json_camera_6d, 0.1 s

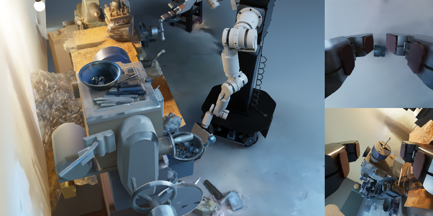R 31 -626 2511, -66 45 -61, -39 49 78, 101. L 216 379 2897, -28 85 45, -65 -51 56, 27. Base. Head 10 62. Camera 2258, 0 -74 -67
{"right": {"position": [0.031, -0.626, 2.511], "rotation": [-0.646, -0.749, 0.147, -0.390, 0.490, 0.780], "gripper": 0.101}, "left": {"position": [0.216, 0.379, 2.897], "rotation": [-0.708, 0.130, -0.694, -0.647, -0.514, 0.563], "gripper": 0.027}, "base": [0.000, 0.000, 0.000], "head": [0.172, 1.084]}

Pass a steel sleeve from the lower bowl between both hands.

{"right": {"position": [0.032, -0.626, 2.511], "rotation": [-0.647, -0.749, 0.146, -0.391, 0.490, 0.779], "gripper": 0.101}, "left": {"position": [0.219, 0.373, 2.893], "rotation": [-0.706, 0.134, -0.696, -0.650, -0.513, 0.560], "gripper": 0.026}, "base": [0.000, 0.000, 0.000], "head": [0.172, 1.081]}
